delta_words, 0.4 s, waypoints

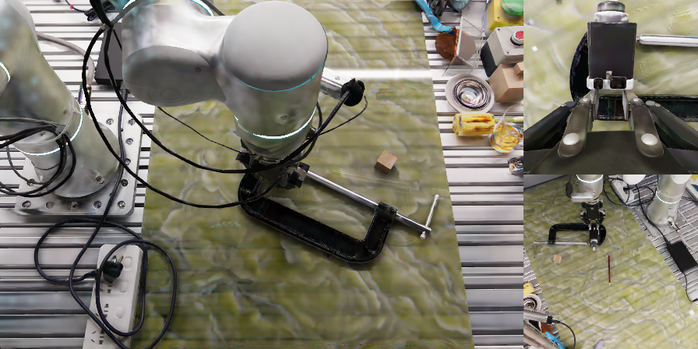R 21 766 296, 2 100 7, 90 1 -43, 25. Camera 835, 0 93 37, 100 0 0

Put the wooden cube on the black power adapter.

R right 36 up 60 near 28 cw 1 open 29
